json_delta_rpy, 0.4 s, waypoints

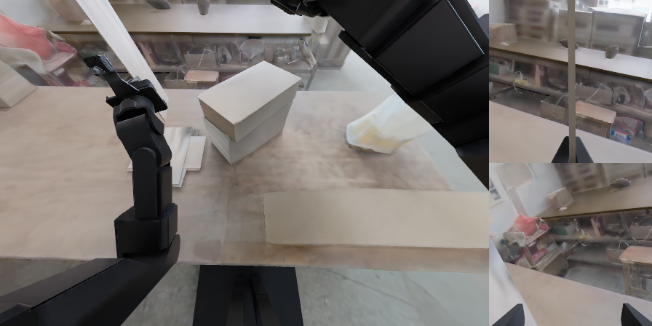R 639 -2 487, 77 64 -2, 60 -73 -34, 59. L 584 302 322, 94 34 10, 33 -94 12, 2. Base. Camera 218 24 526, 50 0 -86, 0 -100 0

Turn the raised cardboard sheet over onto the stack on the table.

{"right": {"position": {"x": -2.6, "y": 0.6, "z": -2.1}, "rotation": {"roll": 0.2, "pitch": 0.1, "yaw": 0.3}, "grip": 0.60}, "left": {"position": {"x": -25.4, "y": 16.2, "z": -41.2}, "rotation": {"roll": -28.6, "pitch": -3.4, "yaw": -2.9}, "grip": 0.00}}
